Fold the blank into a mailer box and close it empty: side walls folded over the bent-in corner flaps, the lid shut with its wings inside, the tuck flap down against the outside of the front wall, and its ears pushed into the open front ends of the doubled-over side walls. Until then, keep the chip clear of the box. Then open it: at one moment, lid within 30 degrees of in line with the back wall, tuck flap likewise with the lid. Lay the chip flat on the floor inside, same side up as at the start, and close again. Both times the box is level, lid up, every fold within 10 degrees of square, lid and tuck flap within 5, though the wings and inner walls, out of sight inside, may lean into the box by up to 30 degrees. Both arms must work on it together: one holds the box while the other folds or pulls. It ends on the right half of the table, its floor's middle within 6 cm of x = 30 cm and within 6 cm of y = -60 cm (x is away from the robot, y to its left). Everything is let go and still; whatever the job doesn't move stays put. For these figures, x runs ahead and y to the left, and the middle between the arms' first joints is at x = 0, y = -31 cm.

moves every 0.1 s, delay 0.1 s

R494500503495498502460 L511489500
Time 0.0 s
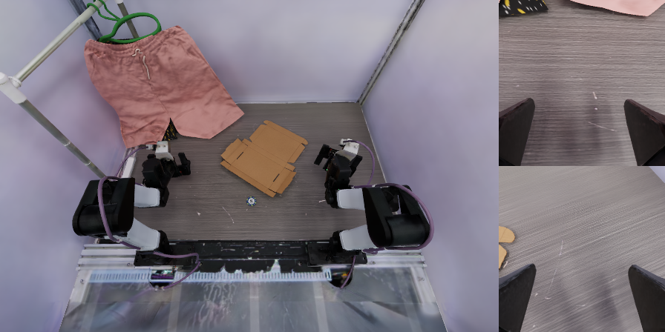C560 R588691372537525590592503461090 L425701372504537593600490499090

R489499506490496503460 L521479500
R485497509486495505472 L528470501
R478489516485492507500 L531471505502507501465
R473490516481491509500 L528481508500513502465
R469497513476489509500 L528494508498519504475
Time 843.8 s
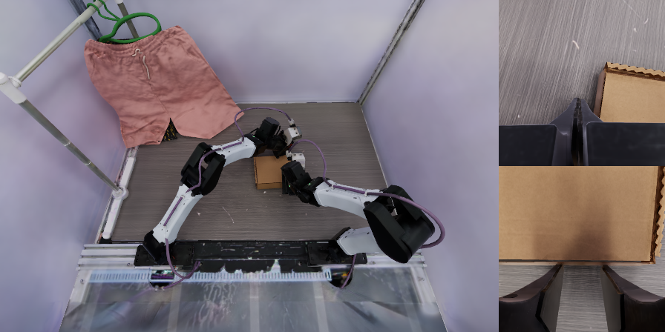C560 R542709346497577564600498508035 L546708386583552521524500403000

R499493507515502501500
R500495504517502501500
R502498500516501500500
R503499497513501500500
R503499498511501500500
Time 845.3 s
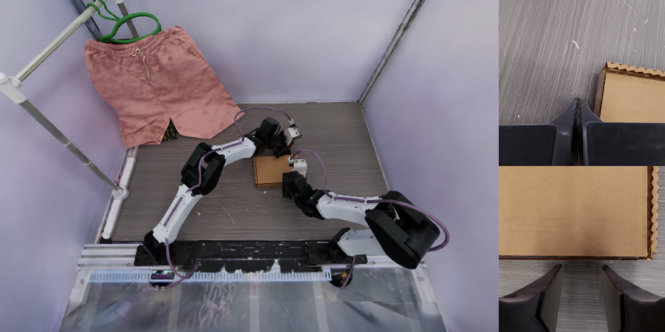C560 R542708346497564577600497507035 L546708386583552521524500403000

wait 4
R500501501
R500501502
R500501503
R500501505
R500501506
R499502507
R499502508
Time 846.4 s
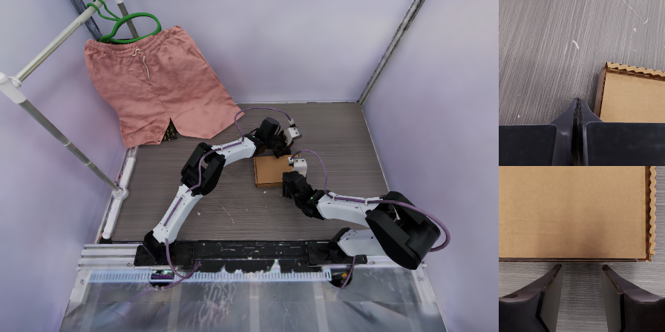C560 R542708347497563578600497507035 L546708386583552521524500403000

R499502508
R497500509
R496498510
R495498509
R495497509
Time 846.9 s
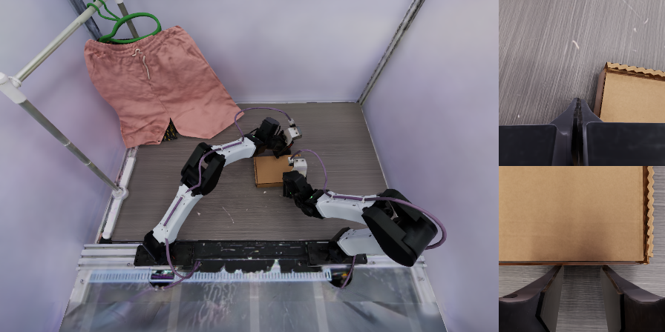C560 R543709348498564577600495506035 L546708386583552521524500403000

R494496509
R494496509
R494496509
R494496508
R494495506
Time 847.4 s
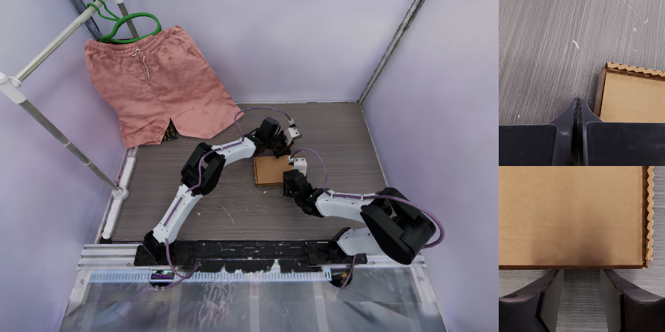C560 R543710348498565576600496507035 L546708386583552521524500403000

R494494506
R500500500500500500500
hold
hold
hold
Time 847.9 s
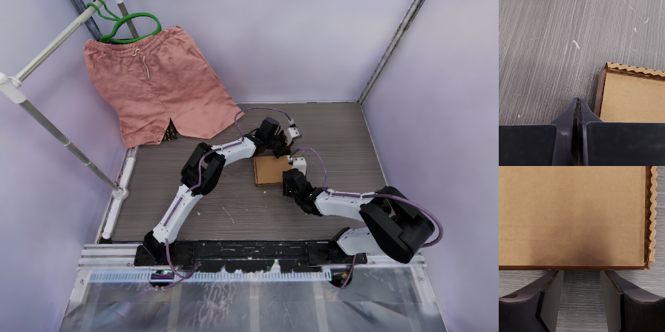C560 R543710348498566575600495507035 L546708386583552521524500403000

R502500491 L499494499499500501500
R503499482501501502500 L497488498498500502500
R506493477499500501500 L498476501
R510488472497498498500 L499465504499500500500
R522484477496498496500 L502464506502500498500
R531485481494497495500 L505465509505500495500
R530492485492497494500 L506467511506500494500
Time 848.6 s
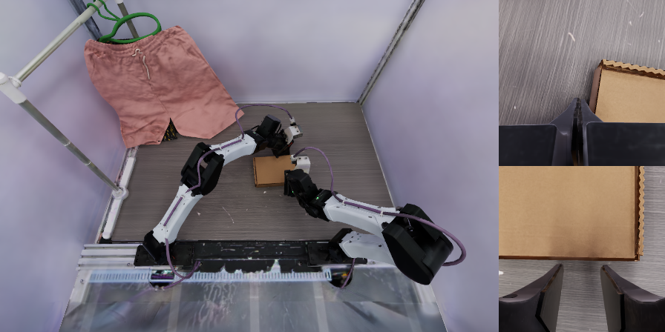C560 R543699346492560579600501509035 L544707384579558517525495403000

R535499490493496494500 L508464512508501492500
R534505492493495495500 L510462513509502491500
R540509493494497496500 L496459509510503490540
R541511492494498496500 L482456505510505489540
R531516487493497496500 L476456503510505489540
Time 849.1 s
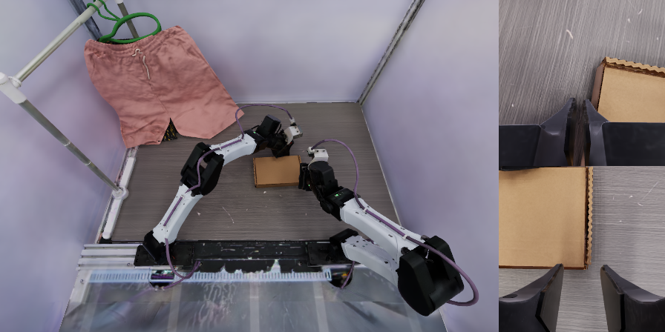C560 R558692351494558582600501506035 L542707381579559516523494403039

R519523482491497496500 L471454505511505488532
R509526480490497497500 L468455509512505488528
R505526480490499498500 L469462507511505489516
R504526480491499498500 L468464505510505490500
R505526480491500498500 L467464504511505489500
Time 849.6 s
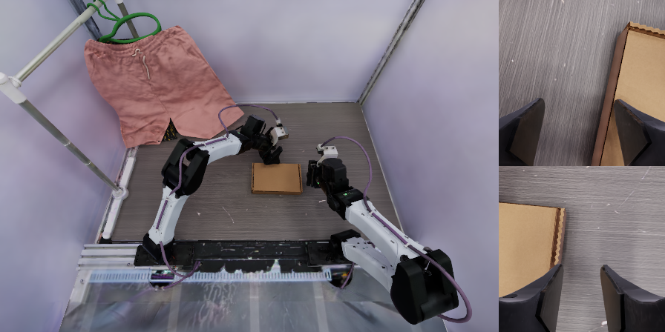C560 R562691351495557582600500506035 L528702378581556513521493402070

R505526480491500498500 L471465503511505490500
R505525481491500498500 L471468499511506490500
R505524481491500498500 L472471494512507489500
R504521483492500498500 L479476494511506490500
R503513489495500499500 L477479491510506491500
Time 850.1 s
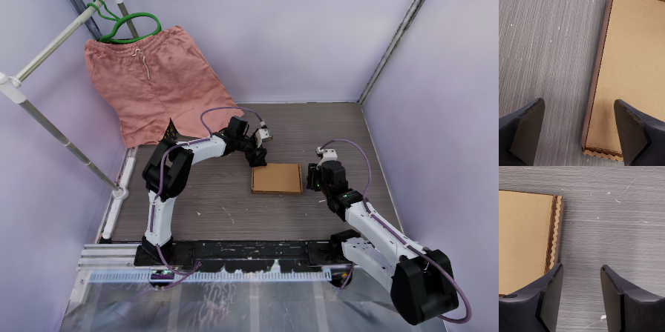C560 R563696348495562578600499506035 L514700372583554510517493402070

R501506495 L476479492511507491500
L479480492510506491500
L475480491510506491500
L475481490511507491500
L478483491510506491500
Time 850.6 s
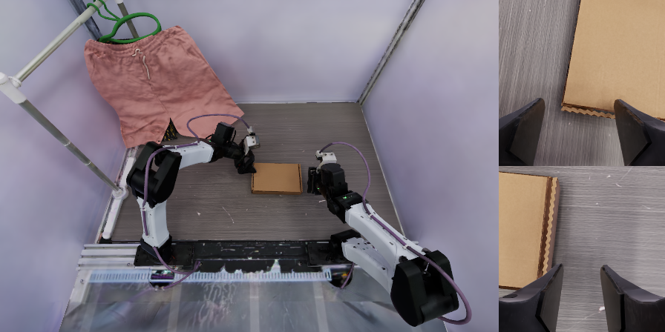C560 R563697346496564577600499507035 L503700364585552507512493401070

L475483491510506491500
L474483491510506491500
L478484493510505492500
L483490493510503493500
L490496493510502493500
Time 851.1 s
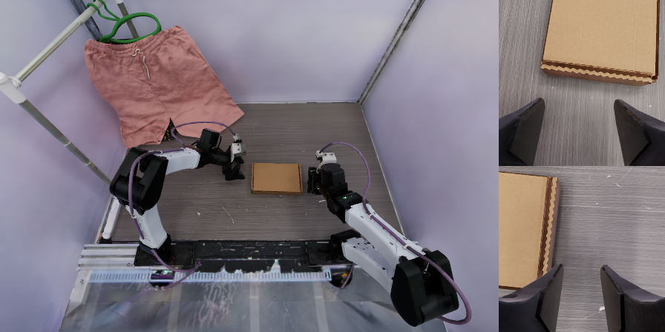C560 R563697346496564577600499507035 L493700359587549506510495401070

L494500494509502494500
L495498498509502494500
L497492503509502494500
L497492503509501494500
L497491503508501494500
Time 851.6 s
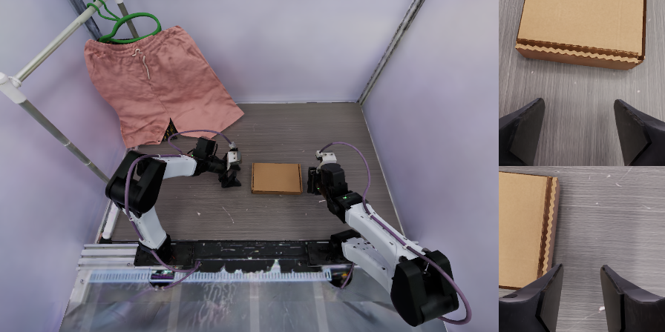C560 R563697346496564577600499507035 L490705353586550505509494401070

L498491503508501494500
L498490505508501494500
L498491505508501494500
L499489506508501494500
L499488506508501494500
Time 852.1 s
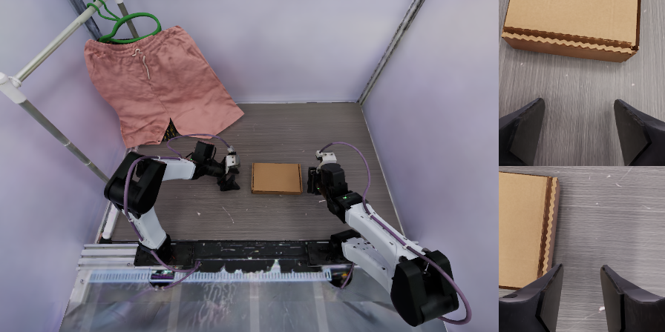C560 R563697346496564577600499507035 L489707350586550505509494401070

L500487507507501494500
L500487508507501494500
L501487508507501494500
L501487508507501494500
L501487508507502494500
